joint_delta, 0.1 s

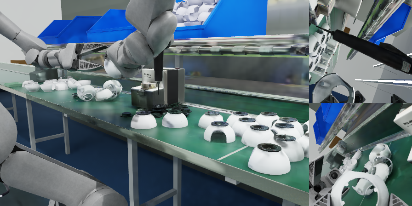R joints 13 -69 -149 -123 116 14 27, 433 18 163, 35 91 -22, 46 -37 -81, 67. L joints 28 73 97 -78 -144 64 -50, 450 128 192, 30 -95 5, 37 17 91, 65. Camera -73 -722 224, 66 73 -20, 74 -67 -1

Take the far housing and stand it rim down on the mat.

R541493487541459445531495 L505520490526554541446505
